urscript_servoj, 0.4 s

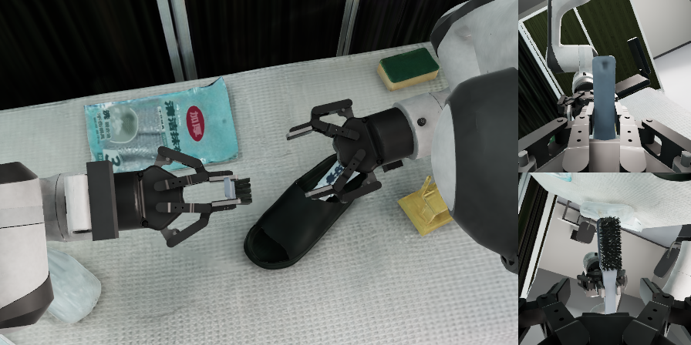R joints 10 29 -28 -124 74 74 -43, 462 -138 201, -12 99 -10, -92 -15 -36, 80. L joints 56 25 -60 -142 -79 111 133, 419 -22 239, -4 -100 -4, -91 5 -42, 23. Camera 100 -11 849, 48 -9 -87, -18 -98 0
servoj([0.1677, 0.5015, -0.4861, -2.1677, 1.2849, 1.2896, -0.7419]) # right
rq_move(16) # right
servoj([0.9757, 0.4380, -1.0484, -2.4754, -1.3776, 1.9404, 2.3150]) # left
rq_move(186) # left

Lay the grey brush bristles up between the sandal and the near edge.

servoj([0.1694, 0.5494, -0.3894, -2.1679, 1.3898, 1.2880, -0.7940]) # right
rq_move(15) # right
servoj([0.9818, 0.5920, -1.0150, -2.4610, -1.4418, 1.8755, 2.4164]) # left
rq_move(255) # left
